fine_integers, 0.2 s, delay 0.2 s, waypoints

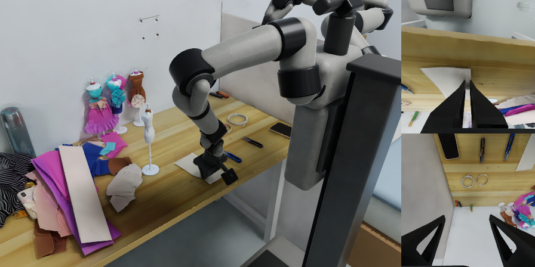R 369 -180 351, 30 -1 -95, 4 100 0, 89. L 251 209 24, 29 3 -96, -7 100 2, 8. Camera -409 805 772, 63 -55 -54, -66 -75 0
36906,-18013,35070,623,28368,-75,8947,25102,20881,2411,-898,28405,360,826

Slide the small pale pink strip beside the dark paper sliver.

36756,-17881,35270,618,28373,-75,8938,22094,21401,2011,-366,28372,66,0
